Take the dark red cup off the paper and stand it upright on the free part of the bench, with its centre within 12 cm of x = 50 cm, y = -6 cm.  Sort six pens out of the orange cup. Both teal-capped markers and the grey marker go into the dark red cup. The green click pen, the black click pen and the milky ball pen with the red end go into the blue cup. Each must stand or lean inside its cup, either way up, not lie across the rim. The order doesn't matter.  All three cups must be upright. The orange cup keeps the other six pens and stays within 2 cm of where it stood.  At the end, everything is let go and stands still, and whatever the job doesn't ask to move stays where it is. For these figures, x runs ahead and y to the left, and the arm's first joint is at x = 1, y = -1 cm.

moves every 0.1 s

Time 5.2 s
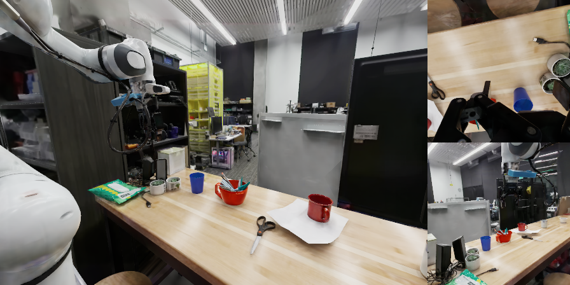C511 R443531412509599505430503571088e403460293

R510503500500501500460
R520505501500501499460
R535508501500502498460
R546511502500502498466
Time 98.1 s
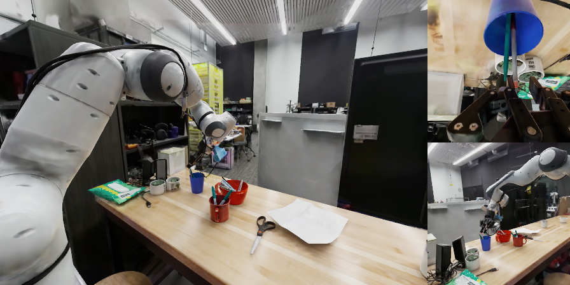C511 R468575468439577520468499405029e459479355

R499497498
R499498499
hold
R500491500
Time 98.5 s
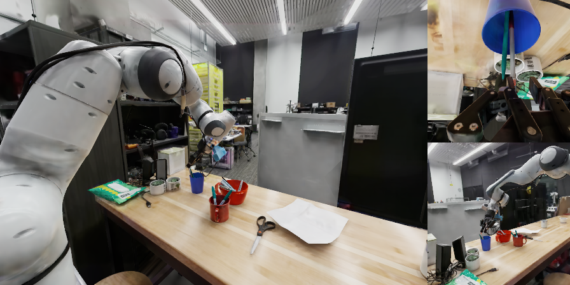C511 R467574468440577520468500405029e458478354

R501483500500499499500
R507480500498498496500
R512478498496496493500
R519485497493494489500
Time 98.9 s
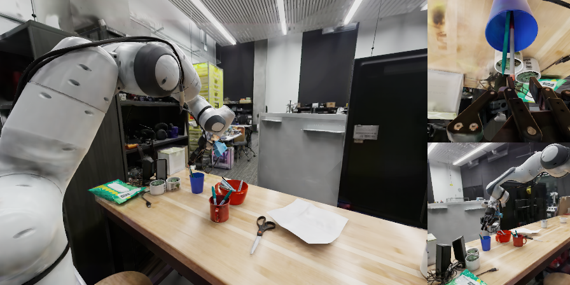C511 R469571467443580519470502405029e457477353

R525493498490493486500
R529501499488493483500
R531507500486492482500
R532510502486492482500
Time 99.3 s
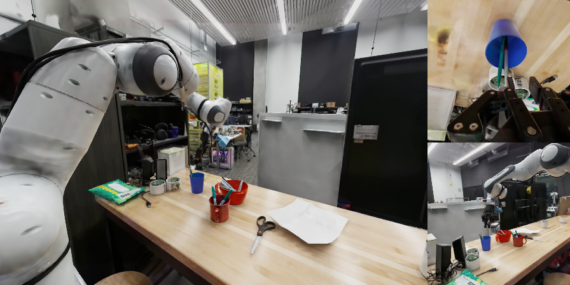C511 R478569464458591508479499402029e455476355

R533513504485492483500
R535515504485492483500
R536515504484492483500
R536515505484493483500
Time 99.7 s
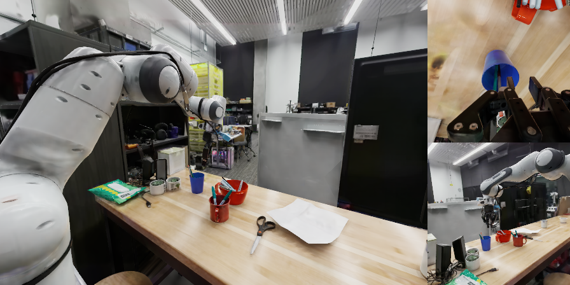C511 R489571462480598490490488401029e455481361

R535515505484493483500
R533514505484493484500
R529514505486495485500
R525512506487496488500
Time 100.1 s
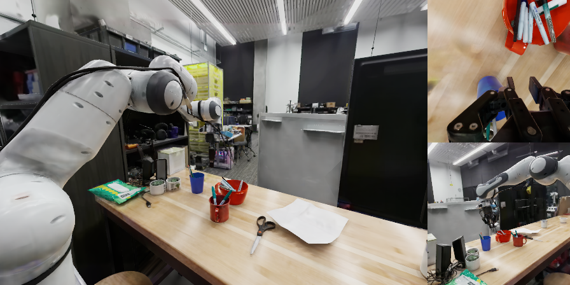C511 R499574461499597476497476403029e454488368

R516510506491498492500
R513509506492499494500
R512508505493499494500
R512507503493499494500
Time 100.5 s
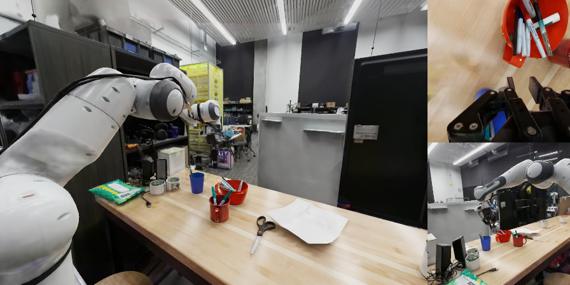C511 R503575461507595470498470404029e454492372

R511507503493499495500
R509507503493499495500
R509507503493498496500
R508508503493498496500
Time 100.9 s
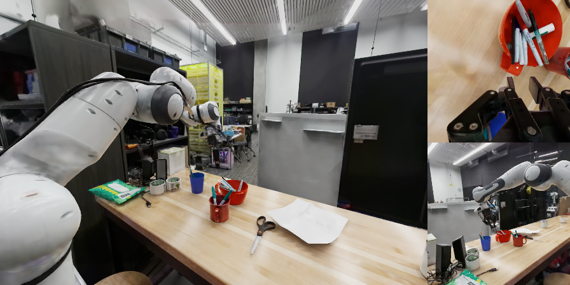C511 R506576461511594467498467406029e454494374

R506507504494499497500
R503507504496500498500
R501506504497500499500
R500505503497500499500
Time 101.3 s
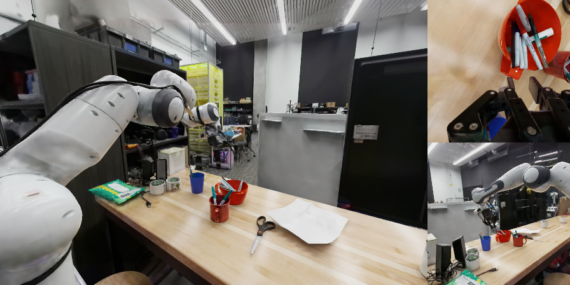C511 R507576461514593465499465406029e453497375

R500504503497500499500
R499505503497501499500
R500504504
R501501505
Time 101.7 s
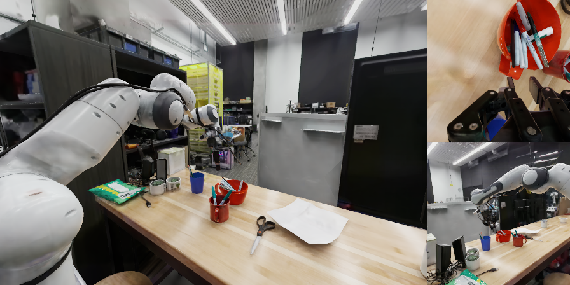C511 R507578460514591462499462408029e453499377

R502498505
R502496503
R502496501
R501497500
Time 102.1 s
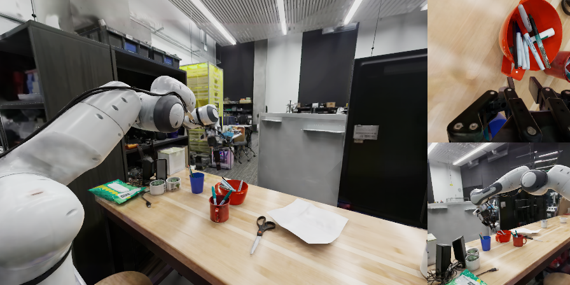C511 R507578462515591462498462408029e453501378

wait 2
R499501498
R499501498
R499501498
R499501498
R499501498
R499501499
hold
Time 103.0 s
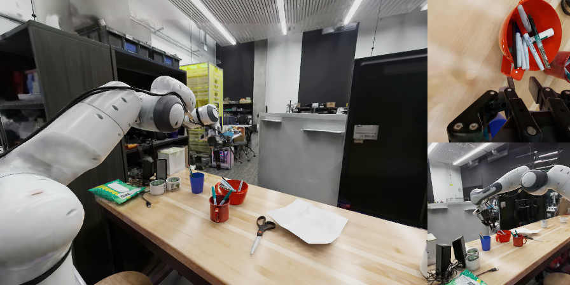C511 R507578462515591462498462408029e453501378

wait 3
R501501499
R502504498
R505508498501502500500
R507511498501503499500
R508512499502504499500
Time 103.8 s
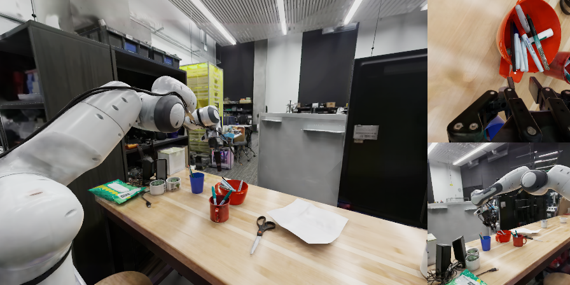C511 R508579460514591461497461408029e453501378

R508514500502504498500
R506514500502503498500
R505514501502502499500
R504513501
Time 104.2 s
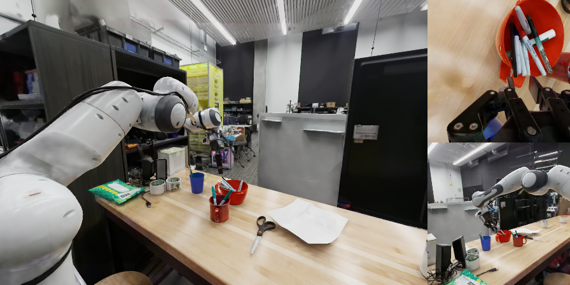C511 R510582459514591461494461408029e454501377

R503512500
R503512501
R503511500
R503509500
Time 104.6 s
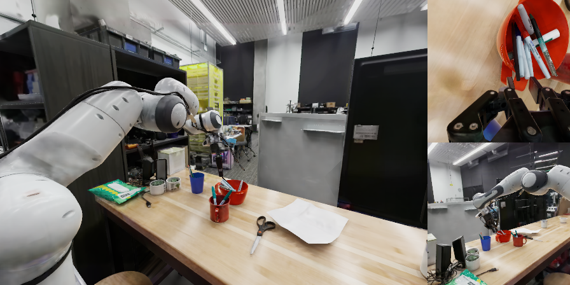C511 R510586458513591461494461408029e455501377

R503507500
R502505501
R502504501
R502503501
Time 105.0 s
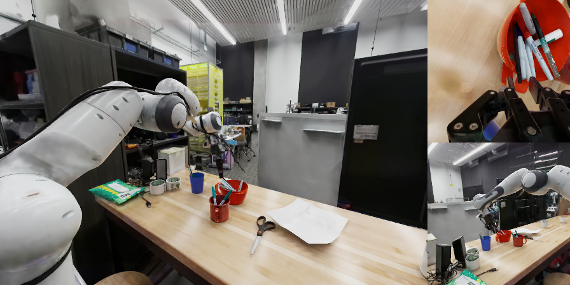C511 R511588457513591461494461408029e455501377

R502503501
R502501502
R502500502
R502499502
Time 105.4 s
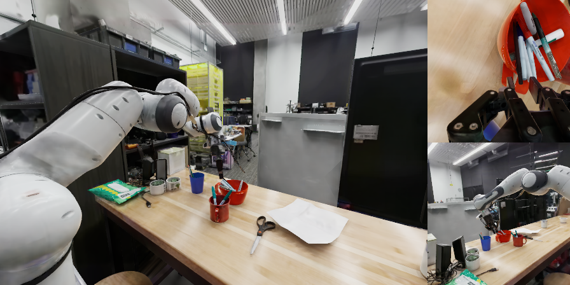C511 R511588457513591461494461408029e455501377

R502499502
R501499501
hold
hold
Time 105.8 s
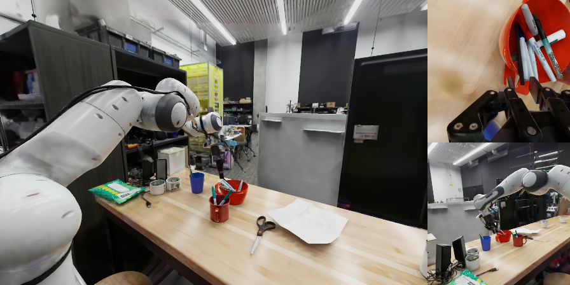C511 R511588458514591462493463407029e455500376

hold
hold
hold
hold
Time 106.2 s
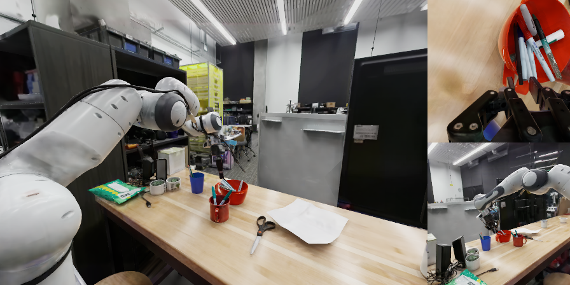C511 R511588458514591462493463407029e455500376

hold
R500501501500500500472
R500500501500500500472
R500500501500500500476
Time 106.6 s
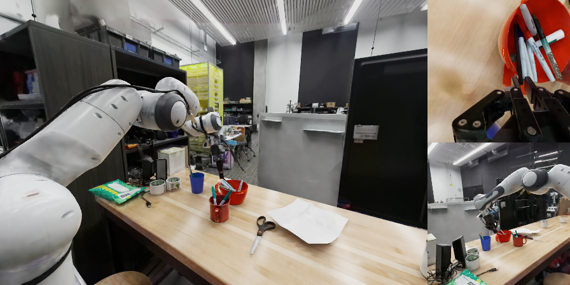C511 R511588457514591462493463407010e455500376

R500500501500500500486
R500500501500500500495
R500500501500500500495
R500500501500500500495
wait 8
R500495500
R499490499
R496487501
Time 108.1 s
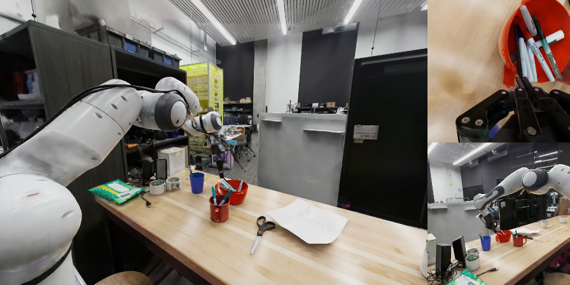C511 R511587458514592463493463407005e455499376

R491485501
R487481502500500501495
R483479503
R487473500502502505495
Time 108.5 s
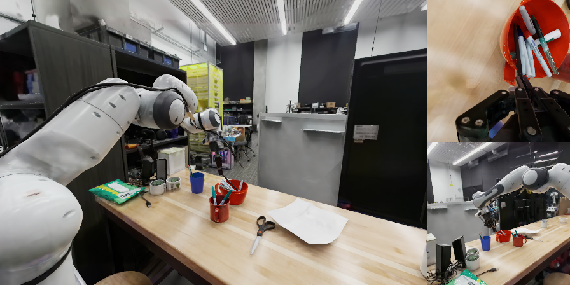C511 R509583460515592464494465407005e454498376

R491469498504503509495
R500462493508505514495
R507456489510505517495
R510451487512505520495
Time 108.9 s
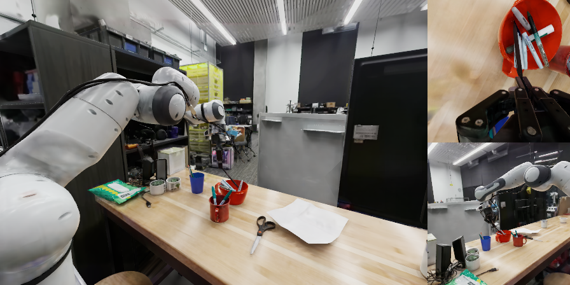C511 R509575461507595470491470405005e455495373

R509448487513505522495
R497454492512504520495
R486460498510503518495
R469469506509501515495
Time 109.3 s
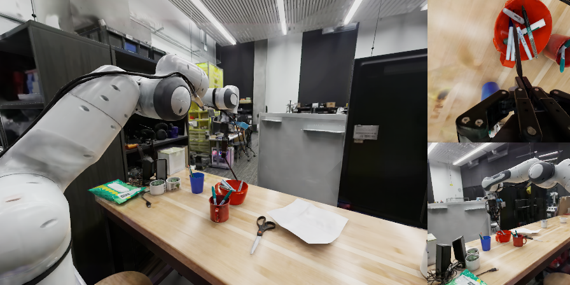C511 R512559458487598484488483402005e461491366

R457475511507501513495
R461483508505500510495
R459484506504501509495
R457484505504503509495
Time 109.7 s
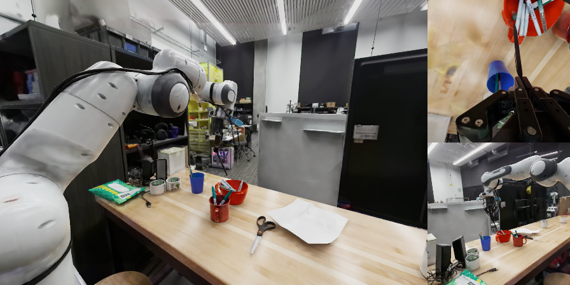C511 R502554463478597491489488401005e459488365

R454483507505504510495
R453481508506504510495
R453481509506504509495
R453481509506505509495
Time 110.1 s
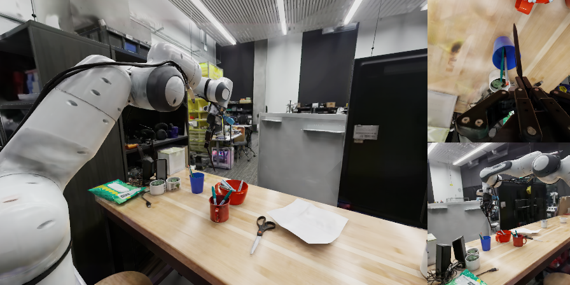C511 R489548468470595497486493401005e457484363

R454481508506505509495
R457483507505505508495
R463485505504504507495
R471489502504503506495
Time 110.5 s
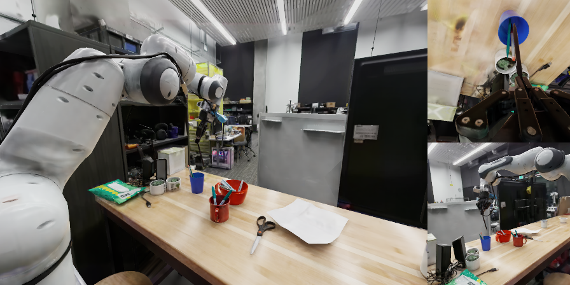C511 R478544472464593503483496402005e454481361

R476491501503503505495
R480493500503502505495
R483494499502502504495
R485494499502502504495
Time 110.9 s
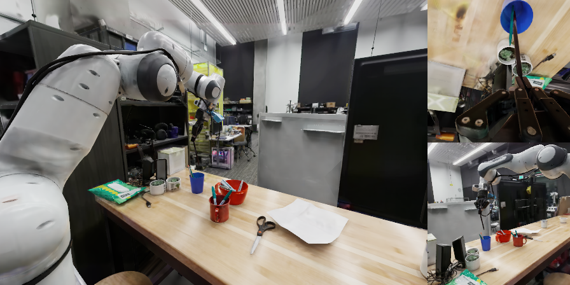C511 R472541474460592506481498402005e453479360

R486495499502502504495
R488495498502502503495
R488495498502502503495
R488495498502502503495
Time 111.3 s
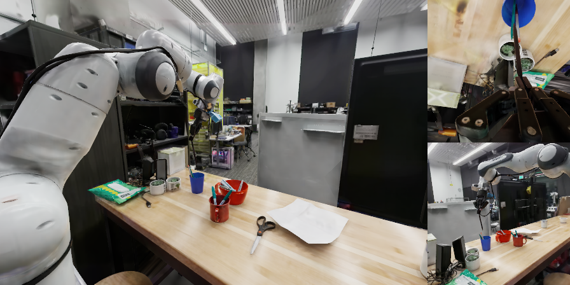C511 R469540475459591508480499402005e452478359

R489495498502501503495
R491496497
R494497496
R495497496
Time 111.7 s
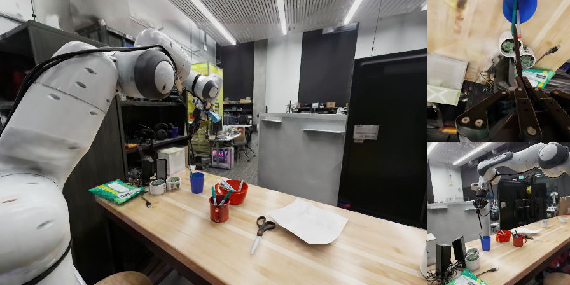C511 R468540475458590508480500402005e452477358

R496498496
R496498496
R497498496
R498498497
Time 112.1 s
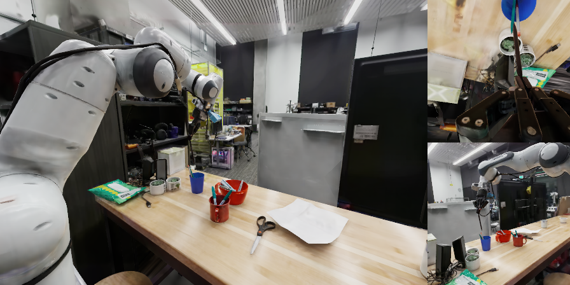C511 R467539475457590509479500402005e452477357

R498499498
hold
hold
hold
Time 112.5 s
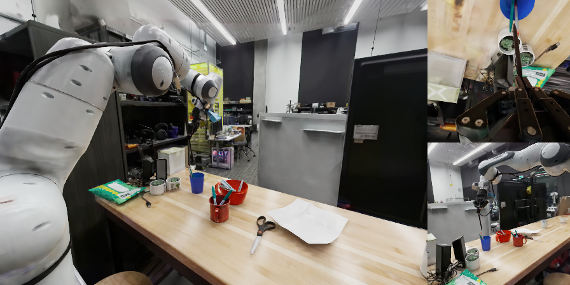C511 R466539474457590509479500402005e451476357

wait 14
R502506501
R503513501
R505527500
R507540499
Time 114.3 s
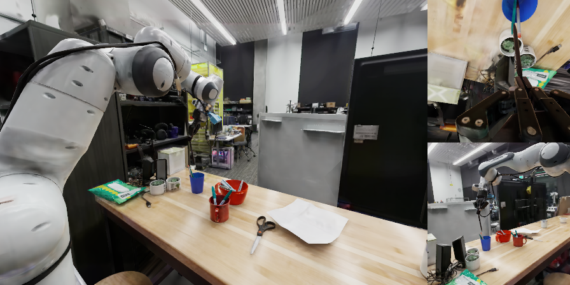C511 R467542475457590510479501402005e452476357

R506539497
R506542496
R506544495
R505540495
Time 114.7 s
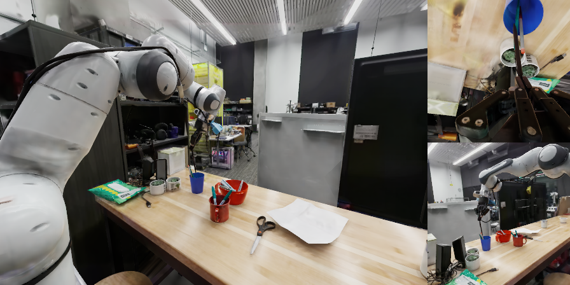C511 R469553475456589510479501402005e454478358

R505542495
R506543495
R506540495
R505537495
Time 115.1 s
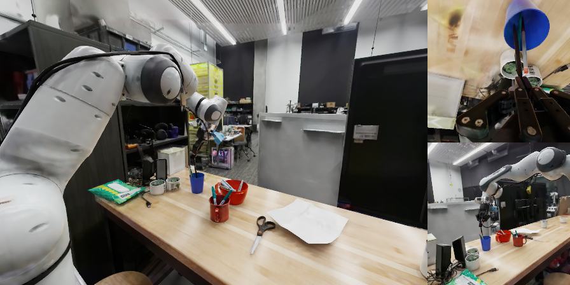C511 R471565474456589510479501402005e456480359

R504529495
R503522495
R502515496
R501510496
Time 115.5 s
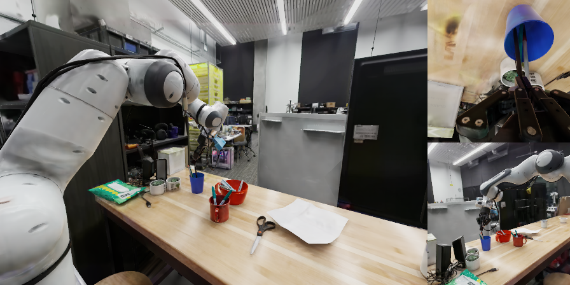C511 R473572474455589510479500402005e457482360

R500506496499499498517
R500505496499499498517
R500504496499499498516
R500504496499499498506
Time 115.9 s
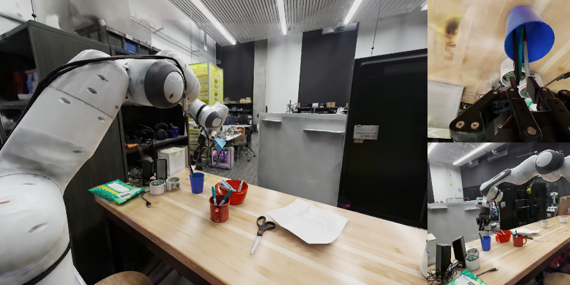C511 R473573474455589510479501402023e457482360

R500504496
R500504496
R500503497
R500501498
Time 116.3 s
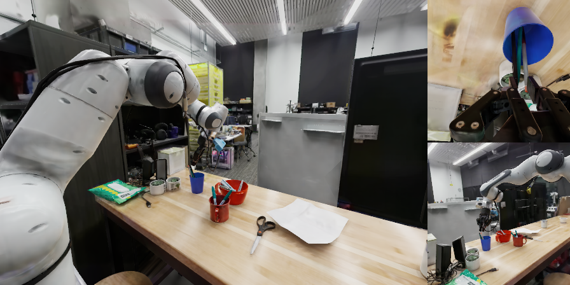C511 R473574473456589510479500402023e457482360

hold
R499498499
R499498500
R500489499499501500500
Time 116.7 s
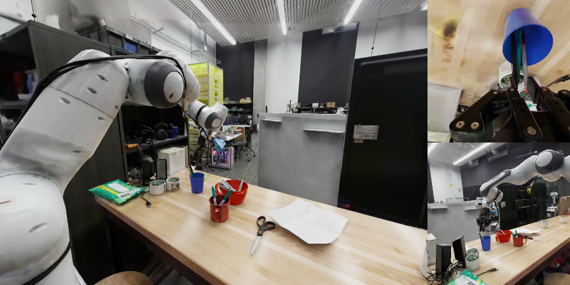C511 R473574473457590509480500402023e457482360

R501480499
R506477496496506499500
R511477494493510499500
R518486490489516499500
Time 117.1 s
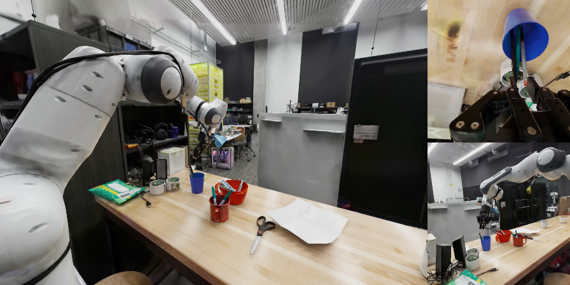C511 R475569473459591510475499403023e456480359

R524494487486520499500
R528502487485524499500
R529507487484525499500
R529508488484526498500
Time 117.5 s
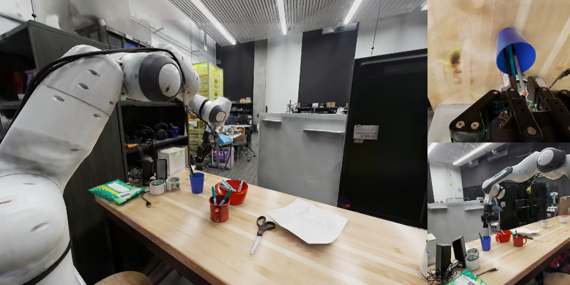C511 R483570468464593508454489412023e456480358

R528509489485526498500
R528509491485526498500
R528510491485526498500
R528511492485527498500
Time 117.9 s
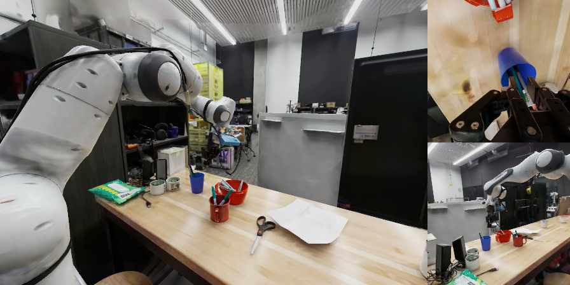C511 R492572464469595504433481428023e456480359

R529512492486527498500
R529513493486527497500
R529513492487527497500
R529513493487527497500
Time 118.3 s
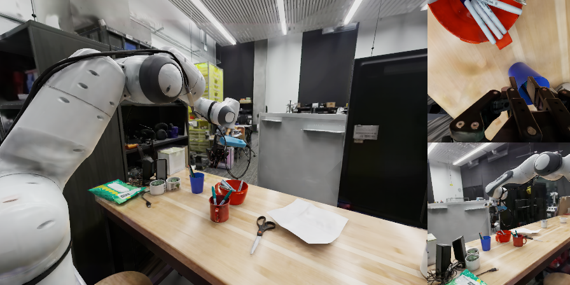C511 R501575460474597501416478450023e457482360

R529513493487527496500
R529513493487528496500
R529513492488528496500
R529513492488528496500
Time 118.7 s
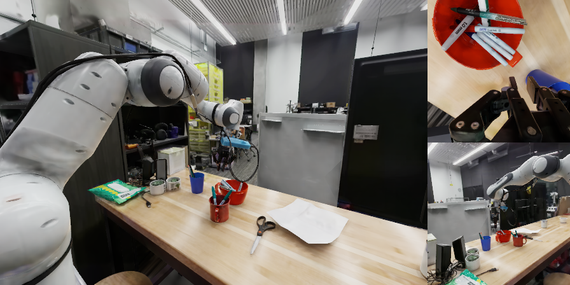C511 R510577457479598498405479476023e459484361

R530513492488528495500
R530514492489528495500
R529514492489528495500
R529514492490528495500
